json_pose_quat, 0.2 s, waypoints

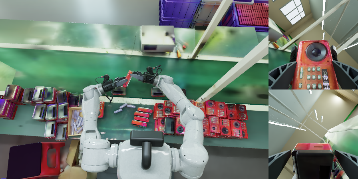R 510 89 295, 11 96 24, 60 13 -79, 88. L 485 118 280, 40 -90 18, -61 -11 79, 72. Camera -10 50 1315, 38 1 -93, 6 -100 1
{"right": {"position": [0.510, 0.089, 0.295], "rotation": [0.737, -0.595, -0.154, -0.282], "gripper": 0.088}, "left": {"position": [0.485, 0.118, 0.280], "rotation": [0.661, 0.637, -0.072, 0.389], "gripper": 0.072}}

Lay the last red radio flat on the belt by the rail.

{"right": {"position": [0.509, 0.090, 0.296], "rotation": [0.738, -0.593, -0.154, -0.283], "gripper": 0.049}, "left": {"rotation": [0.659, 0.638, -0.077, 0.390], "gripper": 0.031}}
